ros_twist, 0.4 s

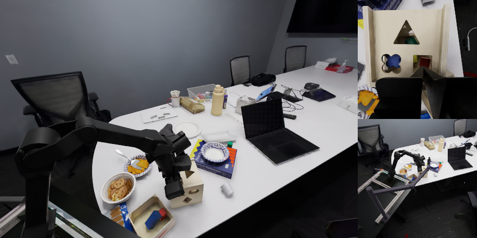R 348 -237 139, 19 -15 -97, -80 -60 -7, 0. Camera 32 -416 667, 76 37 -54, 41 -91 -4

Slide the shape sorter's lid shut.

twist: {linear: {x: 0.011, y: 0.010, z: 0.129}, angular: {x: 0.12, y: 0.17, z: 0.00}}
gripper: {position: 0.051}
